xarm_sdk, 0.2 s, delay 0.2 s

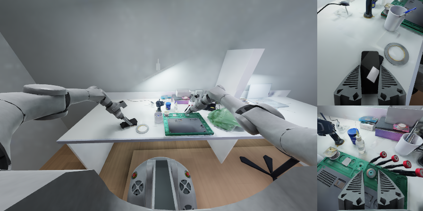R 508 -287 54, 52 24 -82, 41 -91 -1, 54. L 411 296 31, 23 -38 -90, -81 -58 5, 71. Base. Camera -235 28 577, 87 -1 -50, -2 -100 0
right.set_servo_cartesian([507.6, -286.5, 53.8, -179.4, -34.7, 24.2])
right.set_gripper_position(382)
left.set_servo_cartesian([410.5, 296.4, 31.3, 177.1, -26.3, -52.9])
left.set_gripper_position(503)
base.move(0.0, 0.0, 0.0)

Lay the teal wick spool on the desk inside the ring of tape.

right.set_servo_cartesian([511.3, -284.6, 43.4, -179.4, -34.7, 24.2])
right.set_gripper_position(390)
left.set_servo_cartesian([410.6, 296.3, 31.6, 177.1, -26.4, -52.9])
left.set_gripper_position(425)
base.move(-0.2, -0.2, 0.0)
